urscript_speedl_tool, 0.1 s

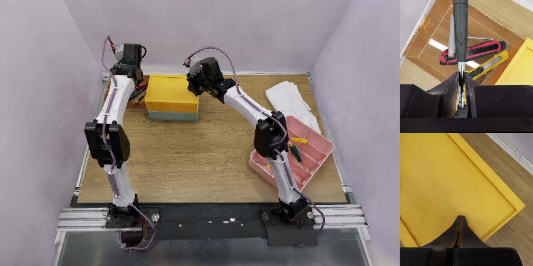R -46 797 695, -66 48 58, 66 0 75, 0. L -298 742 676, -43 64 64, 86 7 51, 8. Camera 961, 0 87 50, 100 0 0

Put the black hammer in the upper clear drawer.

speedl(in_tool([0.000, 0.000, 0.000, -0.02, 0.03, -0.03]), a=5) # right
rq_move(255) # right
speedl(in_tool([-0.014, -0.002, 0.034, 0.13, 0.00, -0.09]), a=5) # left
rq_move(255) # left
